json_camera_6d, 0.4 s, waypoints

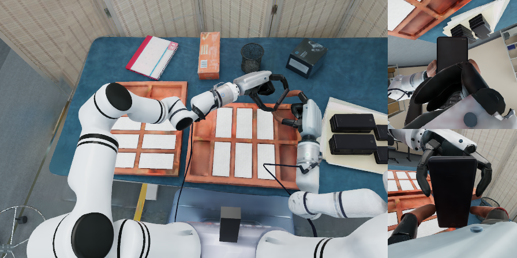R 270 -75 786, -73 -49 48, 58 -81 4, 54, tips -6 85 130, -14 134 147, -18 83 83, -33 84 73, -48 86 62. L 253 -89 758, 81 58 6, 58 -81 4, 65, tips 12 82 131, 27 137 147, 33 80 94, 46 78 77, 62 74 66. Camera 889, -12 -44 -89
{"right": {"position": [0.270, -0.075, 0.786], "rotation": [-0.370, -0.309, -0.876, 0.580, -0.814, 0.042], "gripper": 0.054, "thumb": [-0.006, 0.085, 0.130], "index": [-0.014, 0.134, 0.147], "middle": [-0.018, 0.083, 0.083], "ring": [-0.033, 0.084, 0.073], "little": [-0.048, 0.086, 0.062]}, "left": {"position": [0.253, -0.089, 0.758], "rotation": [-0.070, -0.001, 0.998, 0.583, -0.812, 0.040], "gripper": 0.065, "thumb": [0.012, 0.082, 0.131], "index": [0.027, 0.137, 0.147], "middle": [0.033, 0.080, 0.094], "ring": [0.046, 0.078, 0.077], "little": [0.062, 0.074, 0.066]}}

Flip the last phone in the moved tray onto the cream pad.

{"right": {"position": [0.309, -0.065, 0.786], "rotation": [-0.468, -0.341, -0.815, 0.537, -0.843, 0.044], "gripper": 0.033, "thumb": [-0.006, 0.085, 0.130], "index": [-0.014, 0.134, 0.147], "middle": [-0.018, 0.083, 0.083], "ring": [-0.033, 0.084, 0.073], "little": [-0.048, 0.086, 0.062]}, "left": {"position": [0.214, -0.105, 0.768], "rotation": [-0.077, -0.006, 0.997, 0.581, -0.813, 0.040], "gripper": 0.072, "thumb": [0.012, 0.083, 0.131], "index": [0.027, 0.137, 0.147], "middle": [0.033, 0.080, 0.094], "ring": [0.046, 0.078, 0.077], "little": [0.062, 0.074, 0.066]}}
